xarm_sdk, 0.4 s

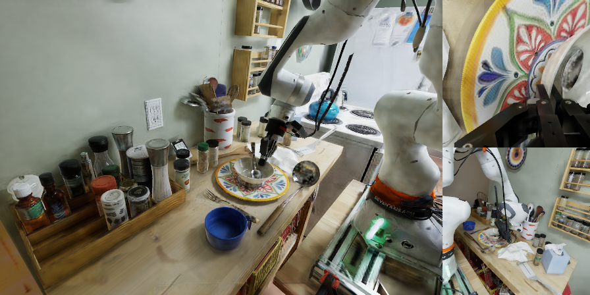R 388 46 51, -6 52 -85, -11 85 52, 7. Camera 19 661 460, 62 -64 -45, -70 -71 5
arm.set_servo_cartesian([387.9, 45.7, 51.1, 148.7, 0.3, -172.4])
arm.set_gripper_position(64)

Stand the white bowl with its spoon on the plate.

arm.set_servo_cartesian([392.6, 46.1, 50.2, 148.1, 0.0, -172.0])
arm.set_gripper_position(1)
